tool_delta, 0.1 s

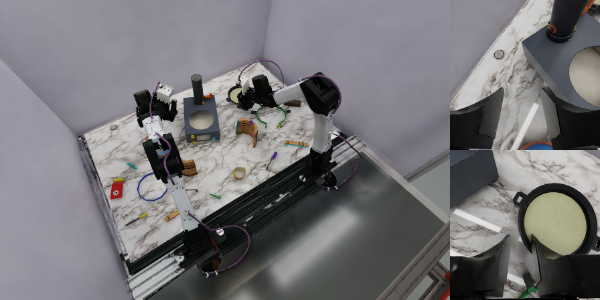R 80 883 854, -69 52 50, 51 -13 85, 34. L -262 823 754, 35 41 84, 90 11 -43, 63. Camera 940, 0 85 53, 100 0 0

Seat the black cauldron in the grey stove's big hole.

R510498519499503499499 L500500500500500500501
